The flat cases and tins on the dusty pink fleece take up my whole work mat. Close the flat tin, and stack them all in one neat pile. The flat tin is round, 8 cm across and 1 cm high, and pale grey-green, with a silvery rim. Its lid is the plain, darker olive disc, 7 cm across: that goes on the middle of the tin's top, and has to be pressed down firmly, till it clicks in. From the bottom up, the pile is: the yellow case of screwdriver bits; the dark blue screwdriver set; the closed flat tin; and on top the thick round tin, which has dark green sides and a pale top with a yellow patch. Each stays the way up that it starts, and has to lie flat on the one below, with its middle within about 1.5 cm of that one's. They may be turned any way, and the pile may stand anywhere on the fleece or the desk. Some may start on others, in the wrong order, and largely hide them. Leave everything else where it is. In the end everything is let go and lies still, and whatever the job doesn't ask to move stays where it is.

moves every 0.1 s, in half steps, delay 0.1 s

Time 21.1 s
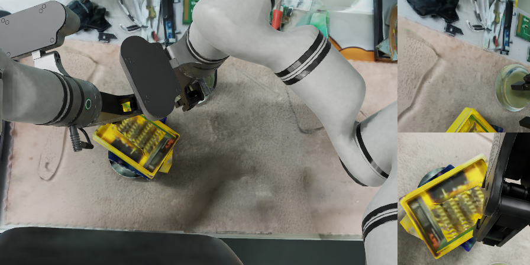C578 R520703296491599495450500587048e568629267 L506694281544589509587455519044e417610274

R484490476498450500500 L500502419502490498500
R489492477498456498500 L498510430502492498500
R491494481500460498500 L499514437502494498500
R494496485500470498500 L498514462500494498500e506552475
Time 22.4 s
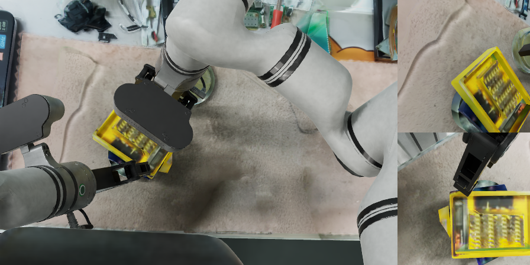C578 R515701289493599491416499554048e565626269 L506697262545588515584453528044e418626267

hold
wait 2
R502518498 L511520517
R503536493 L523540531
R499530490 L518534524
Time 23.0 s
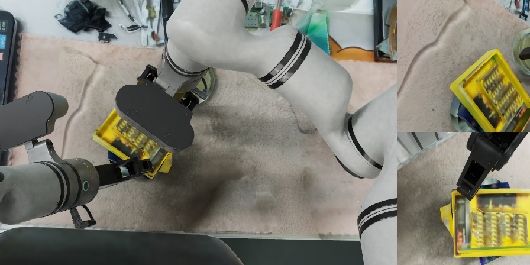C578 R516703289494599491416500554048e565627269 L507700264545588515584453527044e419627267

R495516491 L511516508
R491508493 L507506505
R491504493 L505504507
R490502489 L508500511
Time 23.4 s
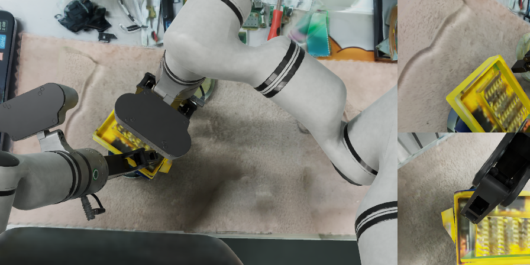C578 R516706288494599491416500555048e565629267 L509703266545588515584453528044e420628266

R490500487 L510498513
R490500485 L512496512
R489500483 L510496515
R488498484 L510490515
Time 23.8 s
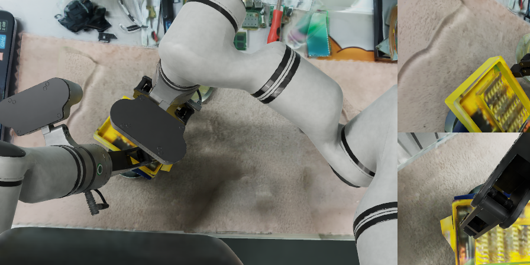C578 R515706287494600492416500555048e565629267 L510704267544589514584454528044e421627267

R486494484 L511484517
R492486485e505488507 L514474516
R500476486e511484508 L521466517
R521472489 L543464518506500497500e538502511
